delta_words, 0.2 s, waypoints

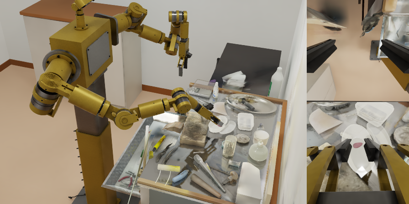R 336 1150 1501, 61 71 37, 52 0 -85, 29. L 188 1151 2012, 2 100 -1, -35 -1 -94, 91. Camera 1190, 0 56 83, 100 0 0

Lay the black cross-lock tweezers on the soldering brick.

R left 2 up 16 near 6 tipnear 1 close 6 L right 0
